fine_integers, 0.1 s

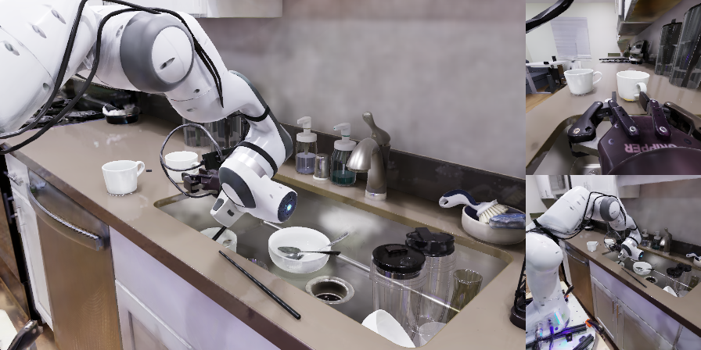R 622 394 45, -3 100 -4, 100 2 -1, 50. Camera 17 -544 436, 63 70 -34, 74 -67 0
62237,39437,4469,-12274,-12455,-11623,5015

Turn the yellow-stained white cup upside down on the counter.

64319,38978,4028,-12095,-12078,-12108,5008
